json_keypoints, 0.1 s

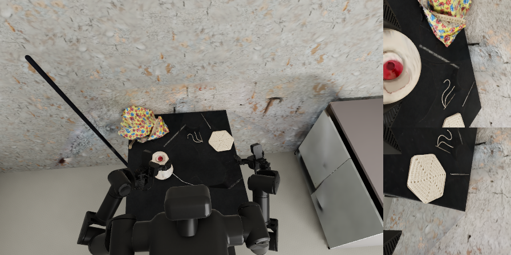R 477 -340 134, 77 23 -60, 28 -96 -1, 108. L 468 136 145, 72 -30 -63, -38 -93 0, 100. Camera -164 -20 1360, 56 -2 -83, -7 -100 -2
{"right": {"points": [385.1, -367.8, 205.9, 458.9, -279.0, 134.2, 494.8, -401.6, 133.2]}, "left": {"points": [382.0, 171.4, 220.2, 445.3, 80.4, 144.6, 490.9, 191.5, 144.5]}}

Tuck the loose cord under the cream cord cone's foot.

{"left": {"points": [394.2, 183.7, 255.1, 462.0, 99.9, 181.2, 501.2, 196.1, 181.1]}}
